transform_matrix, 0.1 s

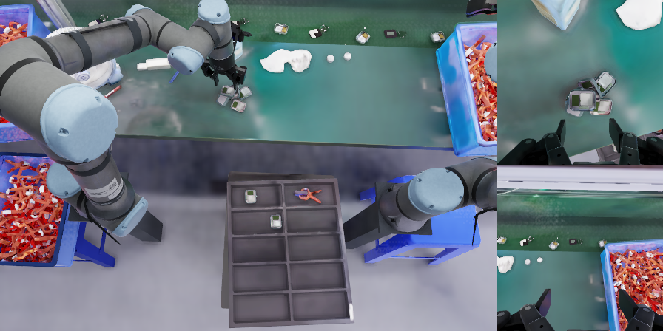R 378 -537 434, 49 -1 -87, 0 -100 1, 88. L 358 93 107, -5 -6 -100, -25 -96 7, 61. Camera -266 11 1134, 32 0 -95, 4 -100 1
right matrix: 0.872 0.000 0.489 0.378 0.005 -1.000 -0.008 -0.537 0.489 0.010 -0.872 0.434; gripper: 0.088
left matrix: 0.966 -0.255 -0.053 0.358 -0.258 -0.964 -0.060 0.093 -0.036 0.071 -0.997 0.107; gripper: 0.061

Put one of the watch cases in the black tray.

left matrix: 0.963 -0.249 -0.099 0.380 -0.260 -0.958 -0.118 0.096 -0.066 0.140 -0.988 0.092; gripper: 0.060
